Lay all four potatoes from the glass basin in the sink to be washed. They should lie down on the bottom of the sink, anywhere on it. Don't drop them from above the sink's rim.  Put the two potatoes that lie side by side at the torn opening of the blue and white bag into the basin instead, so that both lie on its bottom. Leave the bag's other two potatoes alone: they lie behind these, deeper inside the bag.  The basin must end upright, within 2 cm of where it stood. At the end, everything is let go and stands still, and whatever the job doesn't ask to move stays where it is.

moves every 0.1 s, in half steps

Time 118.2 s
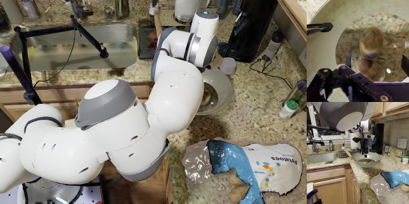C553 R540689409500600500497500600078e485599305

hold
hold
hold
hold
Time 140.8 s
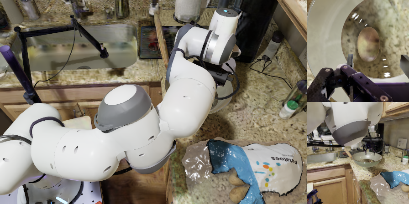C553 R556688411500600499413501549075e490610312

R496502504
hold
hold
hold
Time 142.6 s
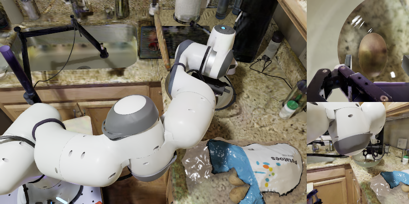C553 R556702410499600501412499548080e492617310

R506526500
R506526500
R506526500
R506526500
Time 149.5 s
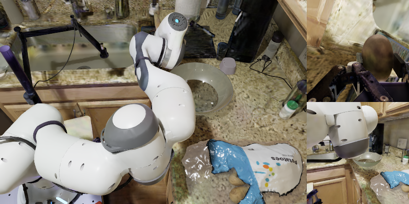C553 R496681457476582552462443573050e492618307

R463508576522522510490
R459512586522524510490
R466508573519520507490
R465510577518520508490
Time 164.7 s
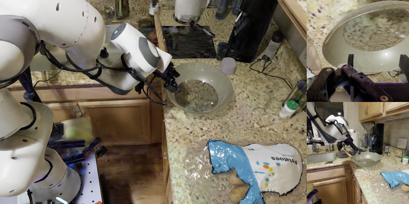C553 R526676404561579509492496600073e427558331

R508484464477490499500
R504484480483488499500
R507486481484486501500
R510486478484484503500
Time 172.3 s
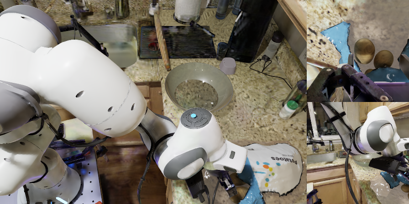C553 R558689308540591486474526593073e444561313

R529514493504496499500
R528514499504496499500
R527512503506496497500
R524512506506496497500
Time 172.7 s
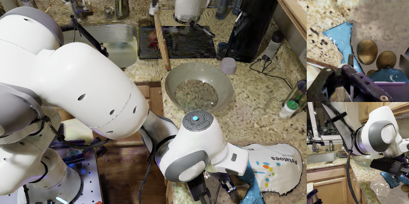C553 R559689306539591486474526593073e445562312

R524510506504496499500
R522510507504496499500
R522510507504496499500
R519510507504496499500
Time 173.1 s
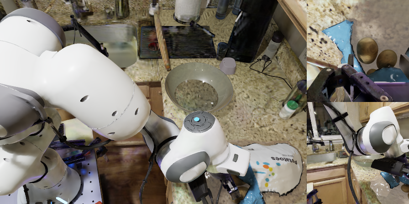C553 R560690306540591487473525593073e446562312

R515508505
R508506503
hold
hold
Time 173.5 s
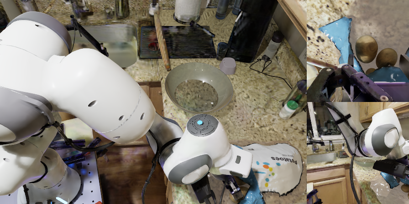C553 R562691307540591489472524593073e448563311

R497496500
R497496500
R496496498
R496496498
R496496498
R494496500
R496496501
R496496501
R494496500
R494498500
R494500500
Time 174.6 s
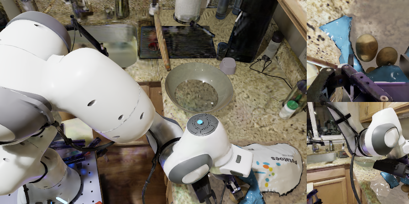C553 R562691307541591489472524593073e448563311

R494500500
R494502500
R494502500
R494500500
R497500500
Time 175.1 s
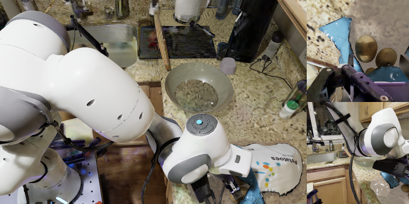C553 R562691307540591489472524593073e448563311

hold
hold
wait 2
R512528492500504500489
R523552487500506500489
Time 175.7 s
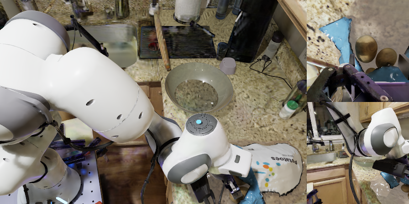C553 R561691307540591488473524593066e448563311

R525558486500506500492
R540568488
R549568491
R551564494
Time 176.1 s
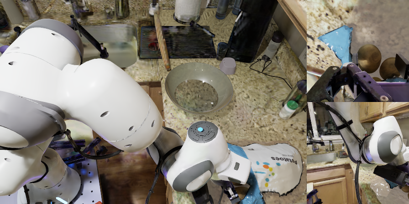C553 R562698304539591487475524594062e453566310

R550558496
R544546498
R541540498
R537534499
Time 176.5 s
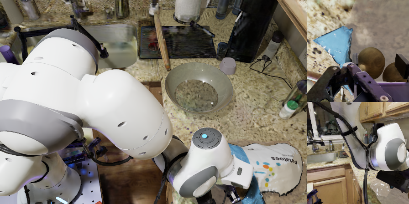C553 R565704303538591487475523594062e459570309

R534532499
R534532499
R531532499
R531534499
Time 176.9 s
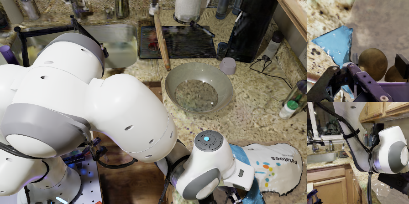C553 R567706303538591487475523594062e461571309

R530530500
R527526500
R525522501
R523518501
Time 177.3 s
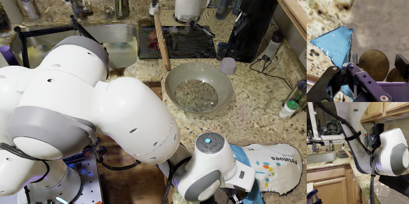C553 R568708303538591488475523594062e463573308

R521516503
R520514501
R520514501
R517514501
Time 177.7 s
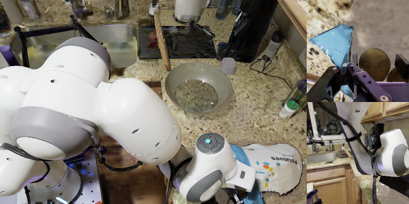C553 R569708303539591487475524594062e464574308

R513512502
R508508500
R503502500
hold
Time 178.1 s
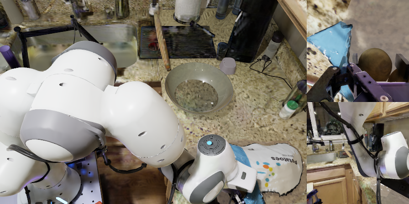C553 R571710303540591488475524594062e466575309

R497496500
R497496500
R497496500
R497496500
R497496500
R497496500
R497496500
R497496500
R497496500
R497496500
R494496500
R494498500
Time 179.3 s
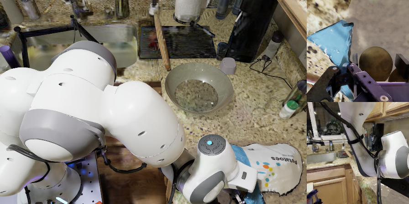C553 R571710303540591488475524594062e466575309

R494500500
R494500500
R494502500
R494500500500502500460
R494500500500502500460
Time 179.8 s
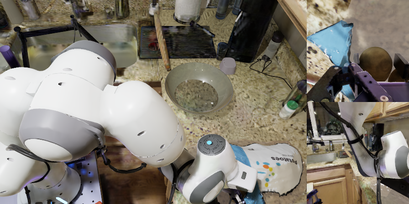C553 R571710303540591488475524594055e466575309

R497500500500502500460
R497500500500500500460
R499500499499500501460
R500500500500500500460
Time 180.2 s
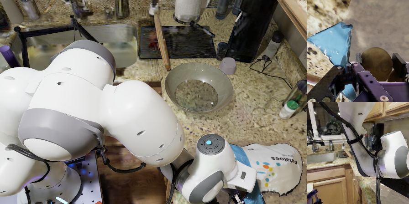C553 R570710303540591488475524594052e465574309

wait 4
R480478505
R460454509
R435422521
R416394530
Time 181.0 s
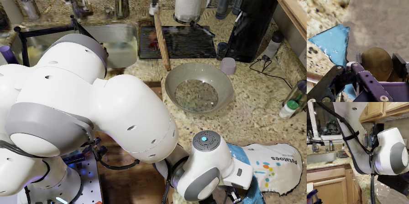C553 R566705305540591488475523594052e460571310

R416380554501500504490
R421374571503500506490
R434380591502498509490
R442390600504498510490
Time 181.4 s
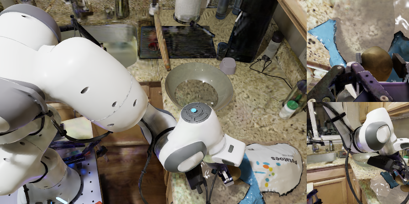C553 R558690315539591489476521595052e444562314

R455414597505496509490
R467434589505496506490
R477450585505496506490
R487470560504498504490
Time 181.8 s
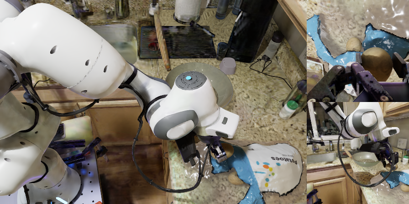C553 R551677331536593491475519595052e431557321

R492480566505498506490
R496486576507498505490
R499486595508500506490
R504486580510500505490
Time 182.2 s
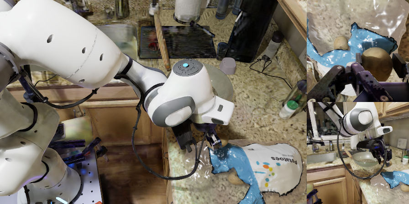C553 R549676340534594492473518595052e429557323

R508486584510500505490
R512486588510502505490
R512490600510502505490
R514492584510502505490
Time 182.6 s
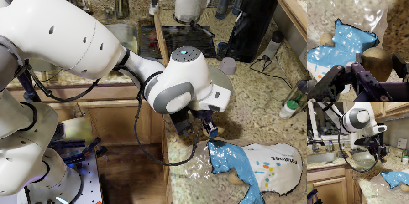C553 R547675351533594494473516595052e429557324

R516496590510500505490
R518498594510500508490
R518500607510500508490
R519500587508500506490
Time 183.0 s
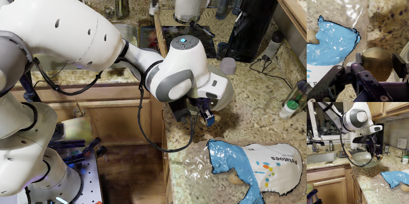C553 R546675362531595496472513595052e431558326

R521500592508500506490
R520500595508500506490
R520500606508500506490
R521500589508500506490
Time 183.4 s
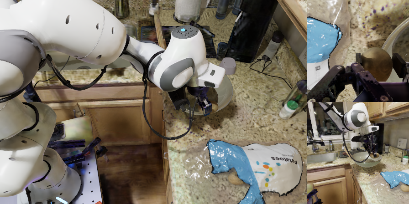C553 R545675374529596498472511596052e434559326

R521500592508500506490
R519502596508500506490
R518500607508498506490
R519502590508498506490
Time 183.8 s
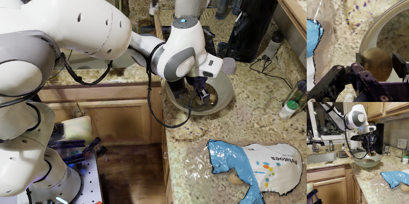C553 R545675385528596500472509596052e438560327

R518500594508498506490
R519500599510500508490
R518500610510500508490
R518500592508500506490
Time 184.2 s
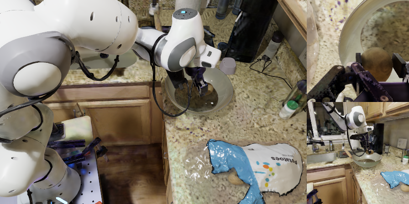C553 R544674396526596502471506596052e443562329

R518508594508500509490
R517516597508500509490
R517522609511500509490
R516518590510500508490
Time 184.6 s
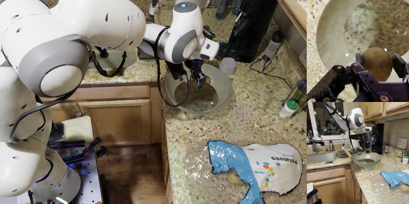C553 R544676407524597504471504596052e449565331

R514538581508500506490
R515556573505500506490
R515572573505500506490
R515586567507500505490
